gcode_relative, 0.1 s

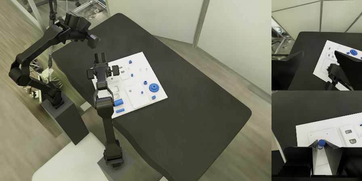R 319 180 49, 34 46 -82, 80 -60 -1, 12. L 352 255 293, 78 1 -62, 0 -100 -1, 86. Camera -127 -505 1178, 37 35 -86, 68 -73 0

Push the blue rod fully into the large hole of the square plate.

T1 G91 G1 X-0.3 Y-0.3 Z-1.2 A0.0 B0.0 C0.0 S0.0
